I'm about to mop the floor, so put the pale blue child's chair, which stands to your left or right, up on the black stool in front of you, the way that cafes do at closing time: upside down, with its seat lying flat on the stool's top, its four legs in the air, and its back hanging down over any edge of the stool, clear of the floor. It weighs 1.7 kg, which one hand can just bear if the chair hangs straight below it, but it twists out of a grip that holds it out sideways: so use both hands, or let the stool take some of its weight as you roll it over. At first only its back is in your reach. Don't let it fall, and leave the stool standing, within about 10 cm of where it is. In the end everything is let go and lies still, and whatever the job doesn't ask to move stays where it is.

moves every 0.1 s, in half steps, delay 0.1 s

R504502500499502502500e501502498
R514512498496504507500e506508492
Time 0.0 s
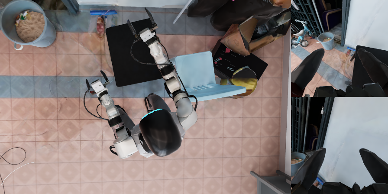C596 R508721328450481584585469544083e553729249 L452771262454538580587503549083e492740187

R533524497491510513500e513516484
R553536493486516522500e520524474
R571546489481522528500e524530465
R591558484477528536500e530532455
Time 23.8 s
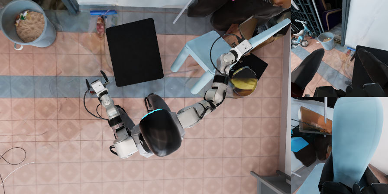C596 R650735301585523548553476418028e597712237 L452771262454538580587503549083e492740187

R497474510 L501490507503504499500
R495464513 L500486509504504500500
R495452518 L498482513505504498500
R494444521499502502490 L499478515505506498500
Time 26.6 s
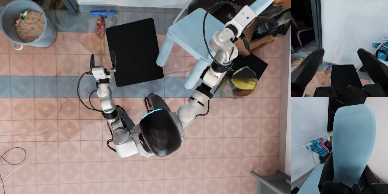C596 R607671315574523563567477429028e581686259 L470724285497508600598481505083e485737201

R392474523495470493490 L539442507513516496500
R387474528495470493490 L543444504512516495500
R387472528493472492490 L547444501512516495500
R389474529490472488490 L545448500512516495500
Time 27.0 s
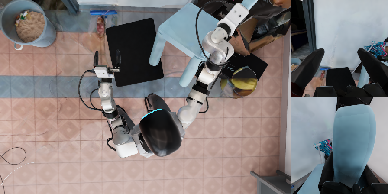C596 R595666317568524569573480435028e574683261 L477714286506501600598479495083e485736204

R387468528493474487490 L547452497512514495500
R384464526494474486490 L553450498512514495500
R385462523496474487490 L551454497511514496500
R378462523497470487490 L555458497508512497500
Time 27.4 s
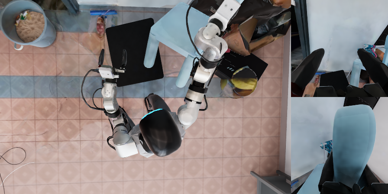C596 R585661320564525572577478439028e567677262 L485707286513494599596477486083e487735207

R370460522499468488490 L562464498508510497500
R370460517500470487490 L562466498508510497500
R399470509500476487490e455470491 L538480499504506500500e507496508
R425476502500482487490e469482495 L518490500e493496505
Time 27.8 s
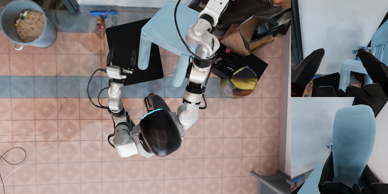C596 R574658323557527577582480446029e562672261 L494702285517490598595476481083e490735209

R409470499501478485490 L535490502
R408470496501478485490e459482493 L533488501e504498506
R383464497503470486490 L551484501504506497500
R395468498504472488490e457482492 L538488501e504498506
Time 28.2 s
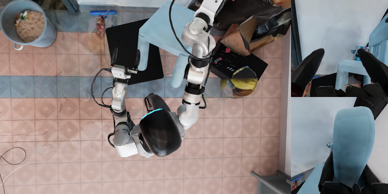C596 R571658323557528577582477447029e559670261 L498701285517490598595477481083e490734210

R410466497505476489490e463484493 L524490501e497498505
R408466496506476488490 L526492502
R418464490507480486490e465484489 L523494503e499496506
R395462485505474485490 L547494504
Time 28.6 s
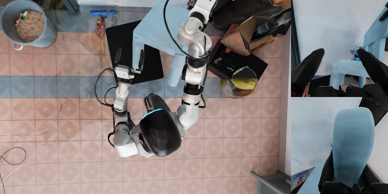C596 R565657324553528580585478452029e557668260 L503700285519489598595476479083e491734210

R402466486505474487490e459484488 L538496504e506496505
R410466488506476488490e463486488 L525496504e497496505
R397464486508472488490 L533496506
R404464485509476487490e460484486 L534498504e505496507
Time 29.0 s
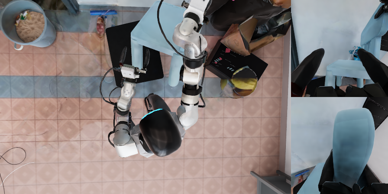C596 R560657324549528582587478455029e554668259 L507699286518489598595477480083e491734211

R414464483506478488490e464484486 L526498502e499496506
R410464483506478488490 L523498503
R417464482507480486490e465484485 L521496502e499496506
R426466483509480487490e471488487 L516496504e495496506
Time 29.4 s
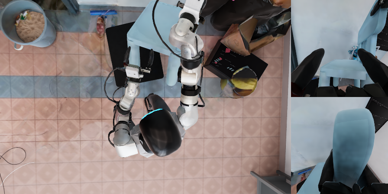C596 R555657324546529584588478459029e552667259 L512699286519489597595477479083e492733212

R405464479509476487490 L536500505
R408462478509476487490e463486484 L533502506e506494510
R389464475509472487490 L548502507499498502500
R404466476508474488490e463486484 L529500506e506494510
